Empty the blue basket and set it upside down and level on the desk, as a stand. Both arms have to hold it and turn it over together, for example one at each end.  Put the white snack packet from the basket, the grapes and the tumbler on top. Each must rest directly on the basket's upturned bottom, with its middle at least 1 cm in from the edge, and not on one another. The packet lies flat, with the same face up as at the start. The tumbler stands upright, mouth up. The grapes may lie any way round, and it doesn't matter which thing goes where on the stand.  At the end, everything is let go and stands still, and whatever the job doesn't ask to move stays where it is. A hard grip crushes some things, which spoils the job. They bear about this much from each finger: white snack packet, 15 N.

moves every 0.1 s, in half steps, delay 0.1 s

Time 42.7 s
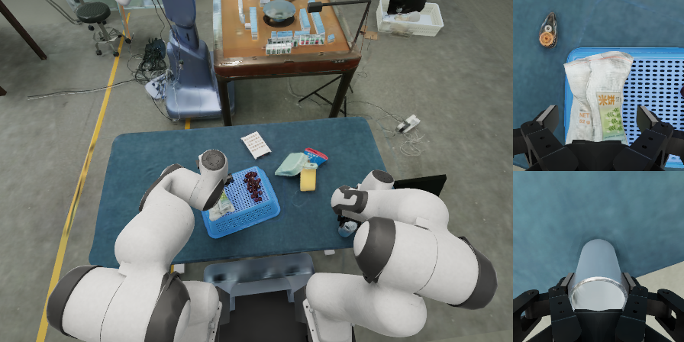C561 R594769327491597479595501468051e571619268 L456740360484597518593508537085e445618250

R500482500500500500460
R500450500500500500460
R501426498
R501430498
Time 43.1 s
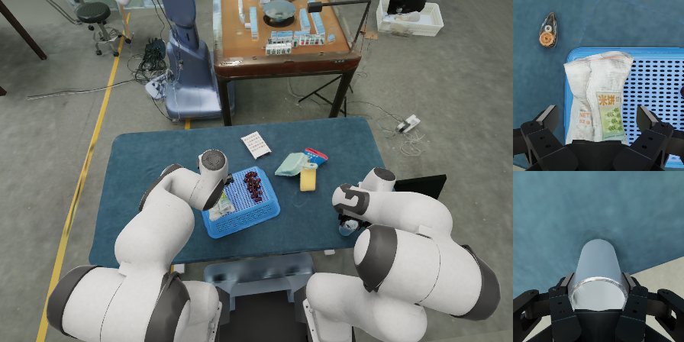C561 R594763327491597479595501468051e570618263 L456740360484597518593508537085e445618250

R502450497
R502482497
R501494498
hold
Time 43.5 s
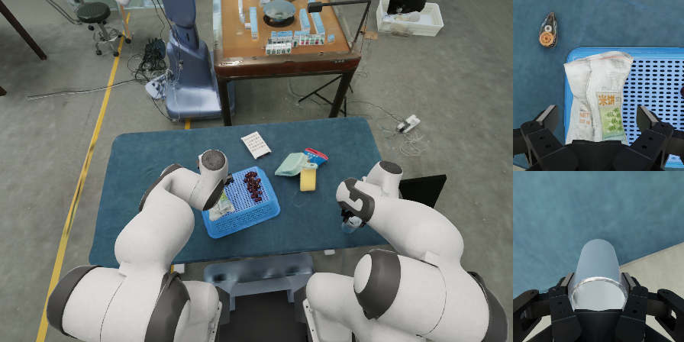C561 R594754327491597479595502468051e568618253 L456740360484597518593508537085e445618250

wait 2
R488492504 L487496498
R474488509 L475492498
R439474519 L439490490
R414466527 L414492485
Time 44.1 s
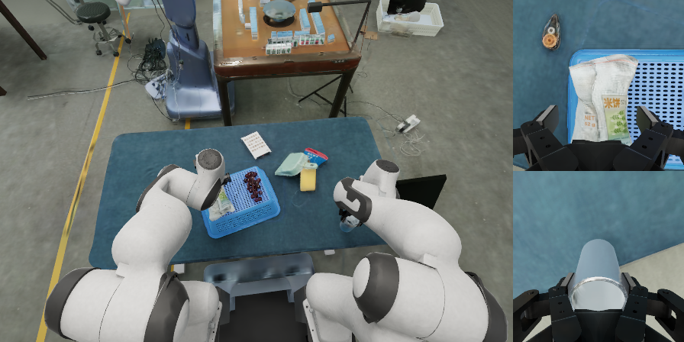C561 R590753329492597479595501468051e568618251 L452739360485597518593508537085e445618249

R396456533 L384498482
R393454534 L375504486
R390454534 L379508483
R389454536 L389508486
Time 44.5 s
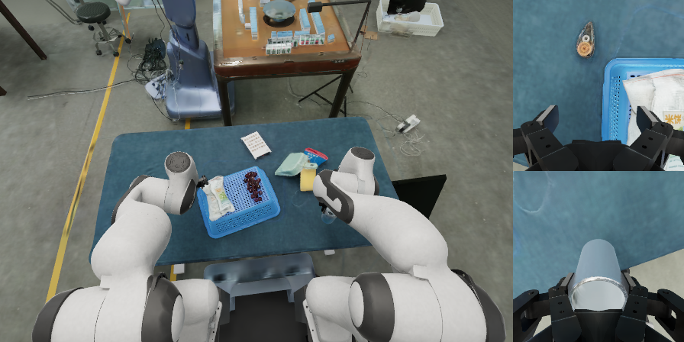C561 R571745335492597479595501468051e566618248 L432738357485597518593508537085e443618245

R390456534 L429504491
R392456536 L453502495
R392458536 L484502499
R391456537 L493500500
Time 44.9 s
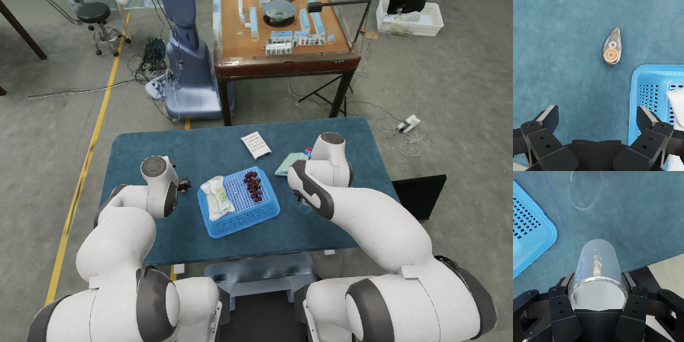C561 R545735343492597479595501468051e564618251 L414740355485597518593508537085e441618246

R391458537
R391460537
R388472538
R388480538
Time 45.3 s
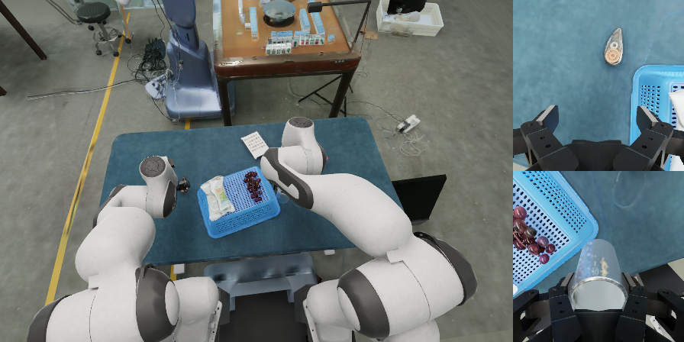C561 R521726351492597479595501468051e561618259 L414740355485597518593508537085e441618246

R385492538
R384496540
R384500540
R386502541
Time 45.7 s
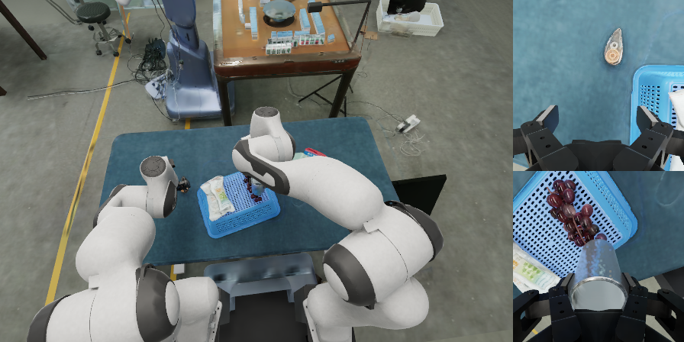C561 R496725359491597479595502468051e555621273 L414740355484597518593508537085e441618246

R404522535
R422542530
R455564520
R472570513
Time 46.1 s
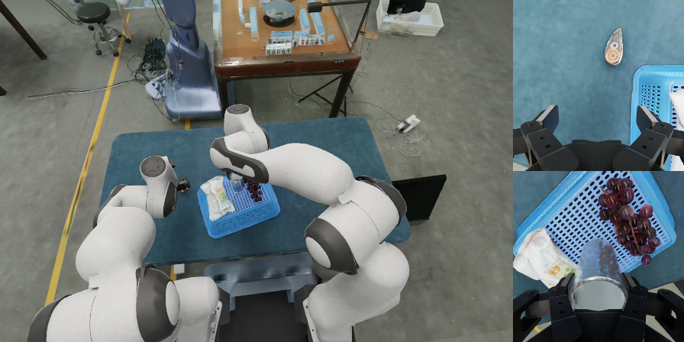C561 R478730365492597478595501468051e549626287 L414740355484597518593508537085e441618246

R493552503
R499536502
R500514500
R500508500
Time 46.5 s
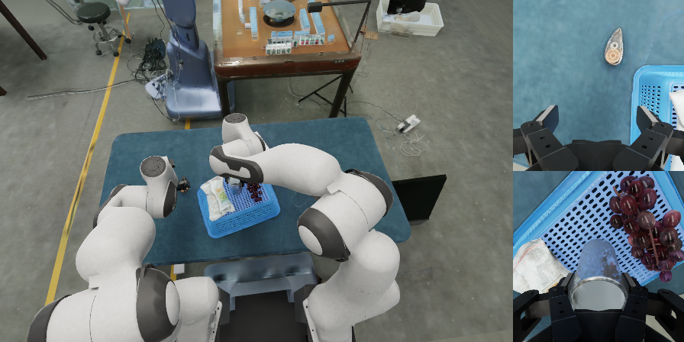C561 R475742366492597478595501468051e547629294 L414740355484597518593508537085e441618246

hold
hold
R500504500500500500534
R500502500500500500534
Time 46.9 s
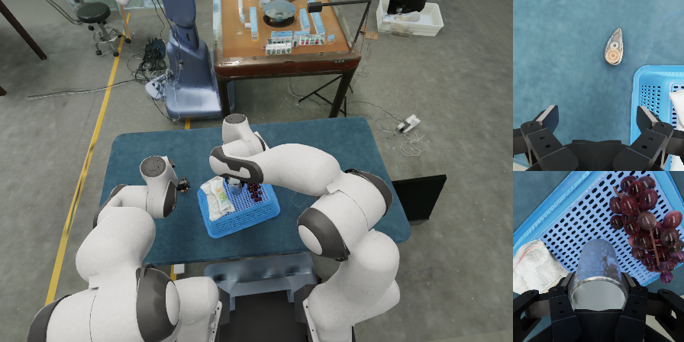C561 R475742366492597478595501468051e546629294 L414740355484597518593508537085e441618246

R500502500500500500534
R500500500500500500527
R501492503500500500518
R502484504500500500509
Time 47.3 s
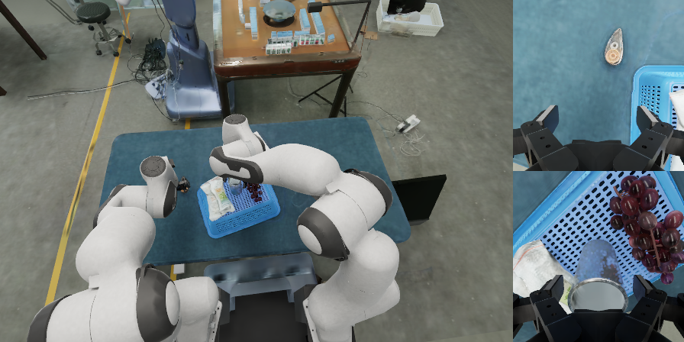C561 R475743366492597478595501468077e546630294 L414740355484597518593508537085e441618246

R503466507
R504454508
R507438512
R508430513
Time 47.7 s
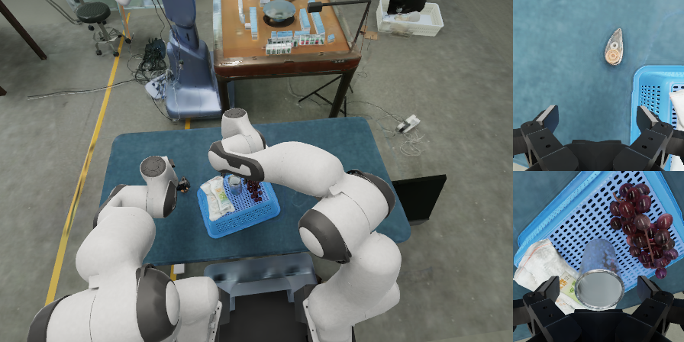C561 R475735368492597479595501468085e547628292 L414740355484597518593508537085e441618246

R508440510
R506456506
R502484501
hold
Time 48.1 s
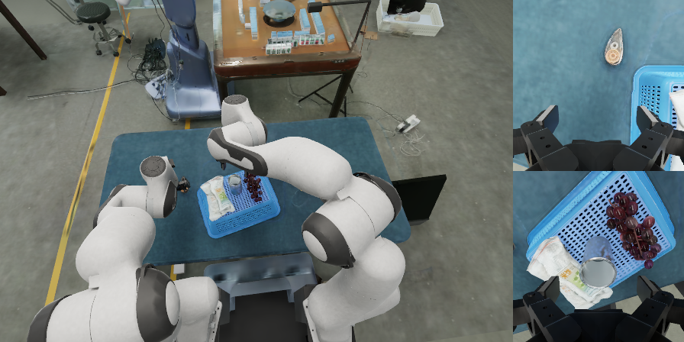C561 R477725371492597479595501468085e548627290 L414740355484597518593508537085e441618246

hold
hold
hold
hold
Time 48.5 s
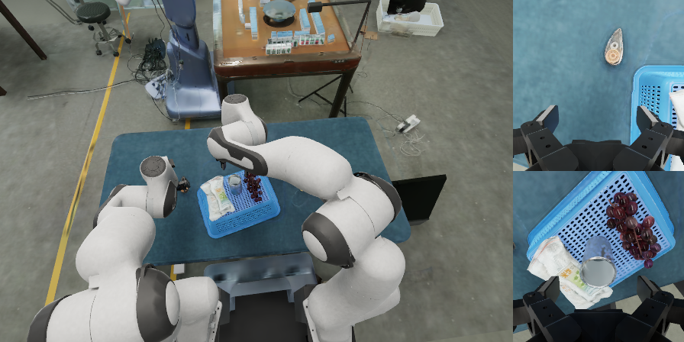C561 R477724371492597479595501468085e548627290 L414740355484597518593508537085e441618246

hold
hold
hold
hold
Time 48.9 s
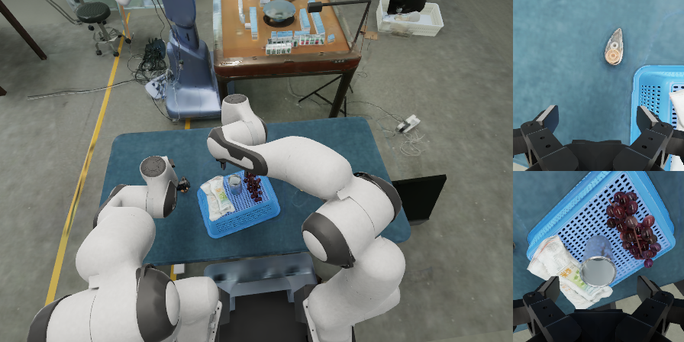C561 R477724370492597478595501468085e548627290 L414740355484597518593508537085e441618246

hold
hold
hold
hold
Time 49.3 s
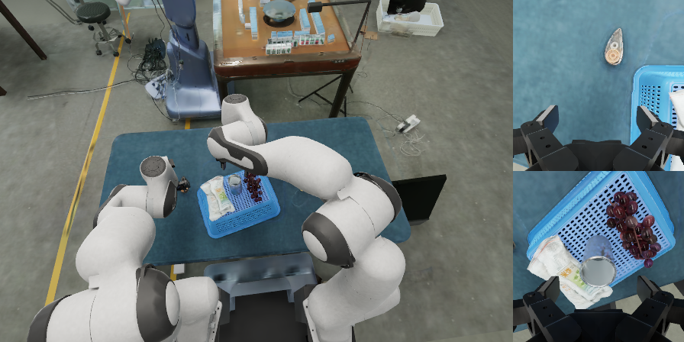C561 R477724370492597478595501468085e548627290 L414740355484597518593508537085e441618246

done
